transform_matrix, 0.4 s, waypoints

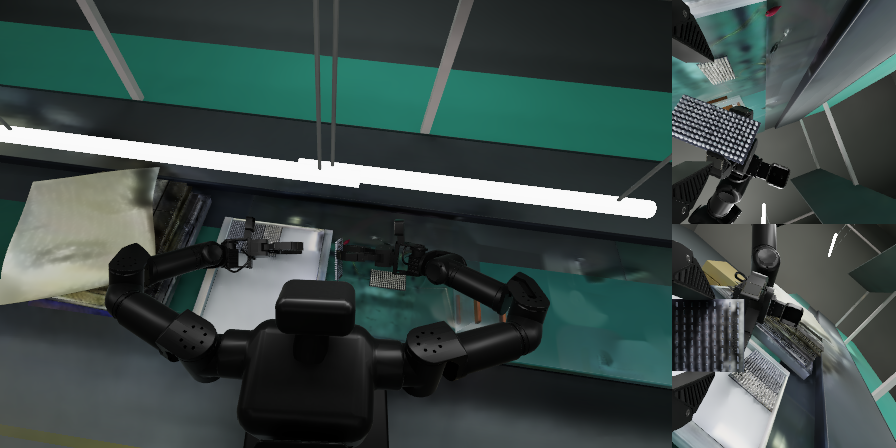R 393 -55 183, 15 96 -23, 63 -27 -73, 67. L 406 69 170, 12 -99 -9, -33 -12 93, 91. Camera -147 -40 1260, 52 0 -86, 5 -100 2
right matrix: 0.761 0.632 0.149 0.393 0.034 -0.268 0.963 -0.055 0.648 -0.727 -0.226 0.183; gripper: 0.067
left matrix: 0.935 -0.335 0.118 0.406 0.080 -0.125 -0.989 0.069 0.346 0.934 -0.090 0.170; gripper: 0.091

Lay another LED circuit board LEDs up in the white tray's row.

right matrix: 0.884 0.450 0.129 0.402 -0.070 -0.145 0.987 -0.041 0.462 -0.881 -0.096 0.190; gripper: 0.056
left matrix: 0.931 -0.351 0.097 0.395 0.114 0.028 -0.993 0.055 0.346 0.936 0.067 0.176; gripper: 0.090
